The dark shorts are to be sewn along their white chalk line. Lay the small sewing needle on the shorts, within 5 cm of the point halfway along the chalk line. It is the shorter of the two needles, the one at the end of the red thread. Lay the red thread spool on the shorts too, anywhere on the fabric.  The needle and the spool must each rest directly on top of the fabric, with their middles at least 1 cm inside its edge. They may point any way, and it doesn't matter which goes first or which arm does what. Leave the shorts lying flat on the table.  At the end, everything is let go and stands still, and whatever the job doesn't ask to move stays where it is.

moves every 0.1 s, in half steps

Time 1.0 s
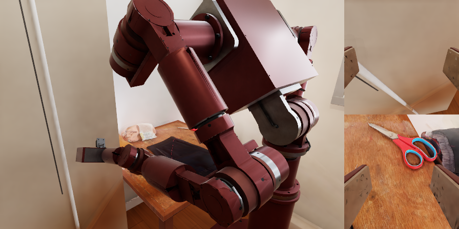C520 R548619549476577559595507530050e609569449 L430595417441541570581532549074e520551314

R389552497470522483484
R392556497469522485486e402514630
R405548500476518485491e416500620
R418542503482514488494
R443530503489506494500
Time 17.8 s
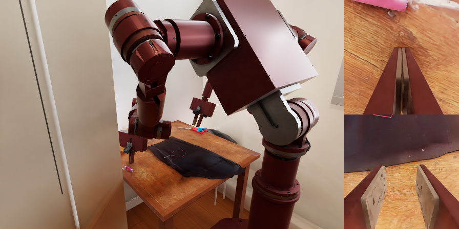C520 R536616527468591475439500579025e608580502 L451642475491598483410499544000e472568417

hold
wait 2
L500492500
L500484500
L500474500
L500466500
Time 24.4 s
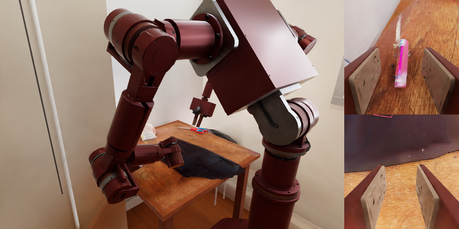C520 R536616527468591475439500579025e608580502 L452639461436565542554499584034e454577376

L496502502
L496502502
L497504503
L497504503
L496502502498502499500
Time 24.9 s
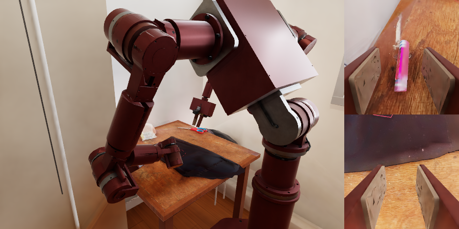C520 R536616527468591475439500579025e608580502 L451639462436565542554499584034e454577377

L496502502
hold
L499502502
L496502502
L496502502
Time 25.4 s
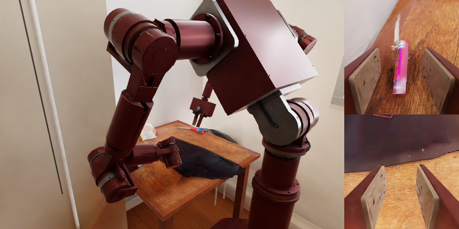C520 R536616527468591475439500579025e608580502 L451640462437565542555499584034e453577377

L497504503
L497504503
L496502502
hold
L499502502
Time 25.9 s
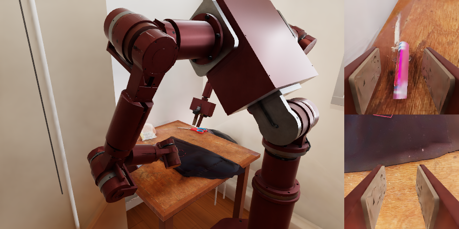C520 R536616527468591475439500579025e608580502 L450641463437565542555499584034e453577377

L499504502
hold
L500502500
L500504500
L500504500
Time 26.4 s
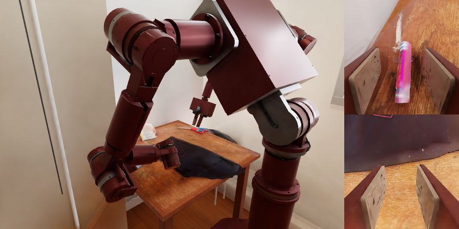C520 R536616527468591475439500579025e608580502 L449641463437565542555500584034e453577377

L500504500
hold
L500500500
hold
L500500500
hold
L500498500500500500464
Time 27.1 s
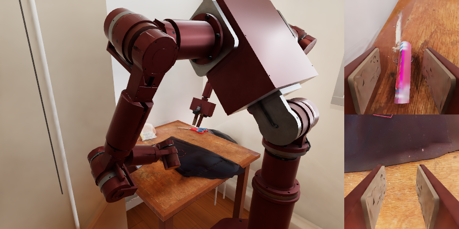C520 R536616527468591475439500579025e608580502 L449641463437565542555500584024e453577377

L502498501500500500464
L502492501500500500487
L500484500500500500487
L510472500500500500487
L518464500
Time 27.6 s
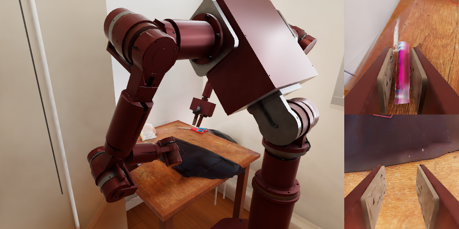C520 R536616527468591475439500579025e608580502 L451637463437565542555499584013e453577377

L513474500
L507482501
L504492501
hold
hold
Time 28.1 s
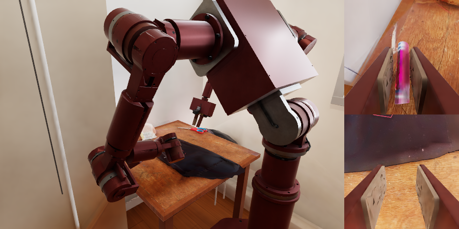C520 R536616527468591475439500579025e608580502 L452634463437565542555499584013e454577378

hold
L517496501
L533496504
L563494508
L585492510
L599492511
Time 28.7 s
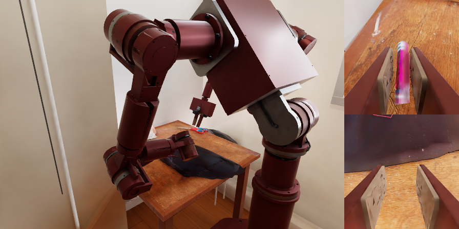C520 R536616527468591475439500579025e608580502 L467633465437565542555499584013e464579383

L608490513e595514523
L612492514e603510519
L612496511
L608506513
L602514514
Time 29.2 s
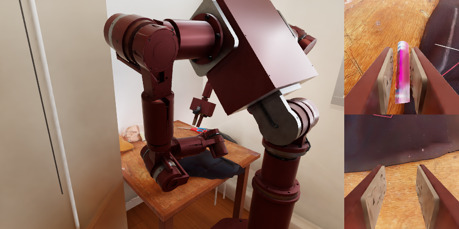C520 R536616527468591475439500579025e608580502 L496633468436565542555499584013e488580390

L579518510
L561520508
L542518506
L529516503
L520512501
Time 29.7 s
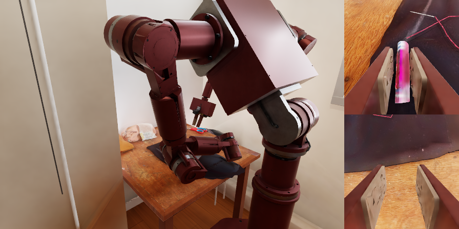C520 R536616527468591475439500579025e608580502 L509637469436565542555499584013e501577394

L514508501
L507504501
hold
hold
hold
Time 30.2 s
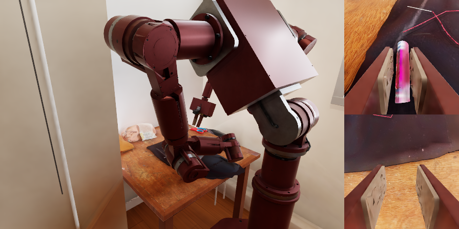C520 R536616527468591475439500579025e608580502 L510638470436565542555499584013e503577394

L500500500500500500515
L500500500500500500515
hold
hold
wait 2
L497484497
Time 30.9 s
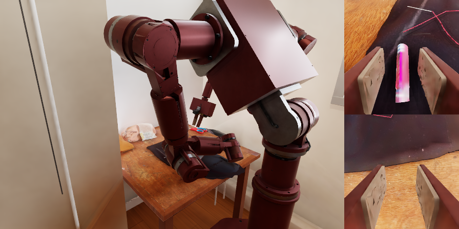C520 R536616527468591475439500579025e608580502 L511637470437565542555499584028e502577394

L493466497
L478444490
L467428484
L446430474500500500504
L428434465
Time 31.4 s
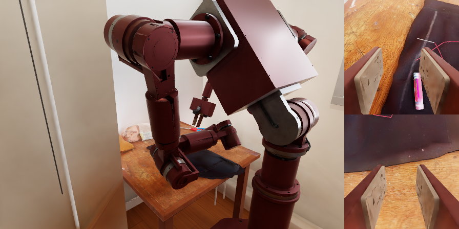C520 R536616527468591475439500579025e608580502 L502621465438566542555499583031e492580389

L416448457
L410458455
L418468459499498502505
L428472465500498500505e455504451
L452480477e474502459
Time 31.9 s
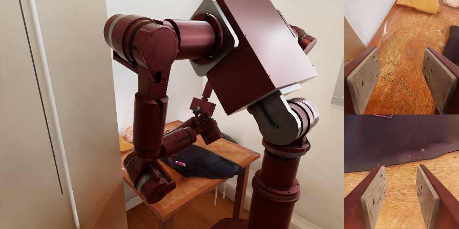C520 R536616527468591475439500579025e608580502 L481611455437565541554499584036e476582379

L470490483
L485496493
L496498499
hold
hold
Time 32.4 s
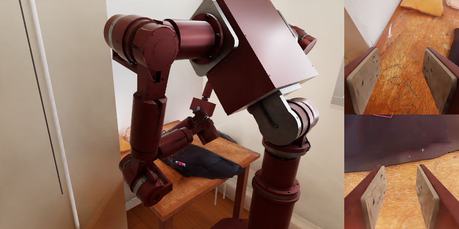C520 R536616527468591475439500579025e608580502 L478610453437565541554499584036e474582376

hold
hold
hold
hold
hold
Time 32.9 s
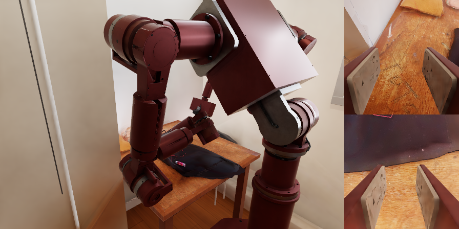C520 R536616527468591475439500579025e608580502 L478610453437565541554499584036e474582376

hold
hold
hold
hold
hold
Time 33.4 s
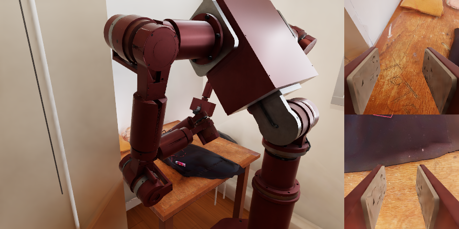C520 R536616527468591475439500579025e608580502 L478610453437565541554499584036e474582376

done
